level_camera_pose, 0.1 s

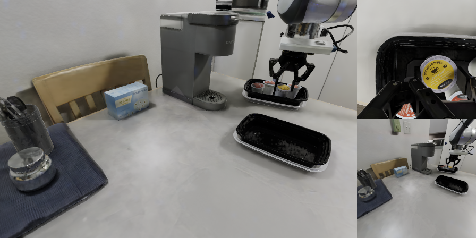R 379 288 676, -1 100 0, -92 -1 38, 49. Camera 357, 0 53 85, 100 0 0
R595572419499600500408499538049

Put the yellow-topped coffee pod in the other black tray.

R596574419499600500407500538009
